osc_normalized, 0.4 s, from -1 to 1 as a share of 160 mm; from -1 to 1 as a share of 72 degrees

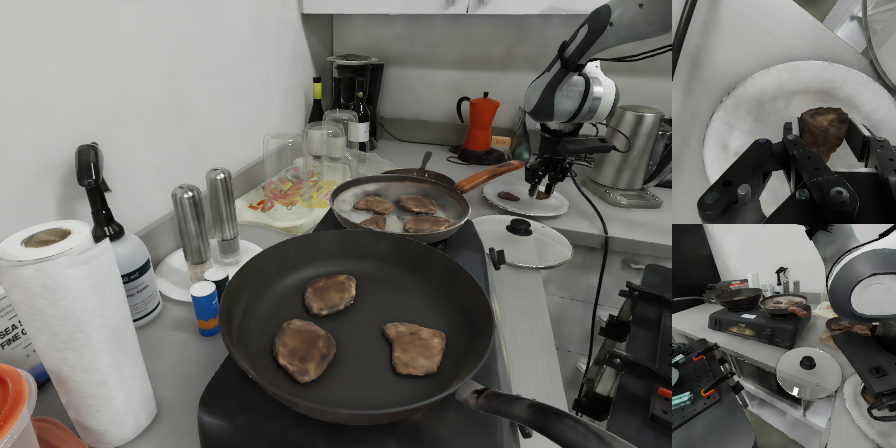R 445 -448 59, 1 0 -100, 58 81 0, 45. Camera 257 649 481, 56 -68 -48, -77 -64 1

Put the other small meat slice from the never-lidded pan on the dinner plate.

[-0.001, 0.003, -0.188, 0.000, 0.000, 0.000, 0.88]
